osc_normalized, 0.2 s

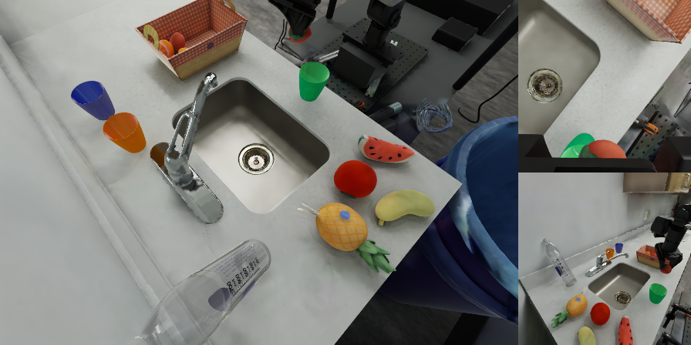R 316 -53 167, 13 -27 -95, -79 -61 7, 37. Camera 757 289 515, -30 -33 -89, -74 67 0

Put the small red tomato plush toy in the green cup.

[-0.020, 0.114, -0.032, 0.039, 0.007, 0.054, 1.00]
